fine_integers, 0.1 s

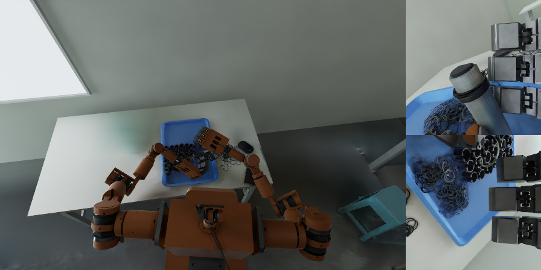R 539 48 213, 26 4 -96, -94 -22 -27, 32, tips -132 -55 130, -137 -97 127, -108 -119 125, -86 -144 113. L 541 105 66, 98 -17 -10, -15 -97 20, 26, tips -135 63 125, -126 99 122, -98 121 122, -74 144 110. Camera -166 12 1399, 56 4 -83, 6 -100 0
53921,4751,21333,-22925,18278,-2692,3245,-13231,-5496,12963,-13710,-9698,12651,-10774,-11929,12530,-8556,-14425,11260,54090,10517,6557,21637,278,19152,2607,-13478,6337,12510,-12644,9866,12204,-9831,12085,12162,-7399,14425,11005

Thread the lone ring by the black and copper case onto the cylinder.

54080,6243,21176,-22938,18374,-2623,3126,-13219,-5492,12972,-13688,-9685,12668,-10750,-11907,12522,-8541,-14410,11253,54092,10517,6560,21636,278,19152,2544,-13434,6273,12582,-12646,9874,12232,-9830,12085,12165,-7401,14428,11009
